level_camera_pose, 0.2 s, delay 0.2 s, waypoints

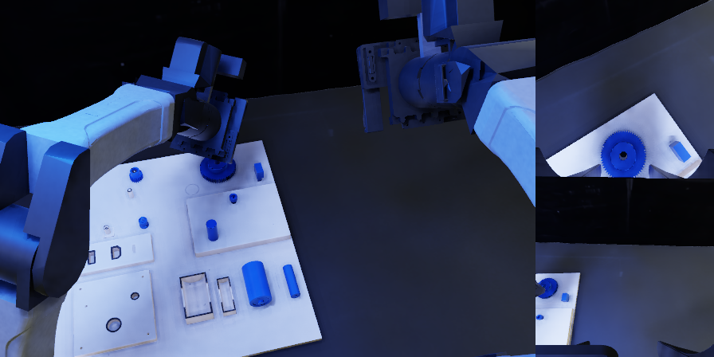R 167 498 496, -15 68 72, 98 1 20, 74. L -90 663 576, 20 79 58, 95 0 -32, 51. Camera 725, 0 78 62, 100 0 0
R542624374485568572598501520074 L477666394520579558595500468051

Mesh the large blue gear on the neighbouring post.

L477670396520579558595500468052
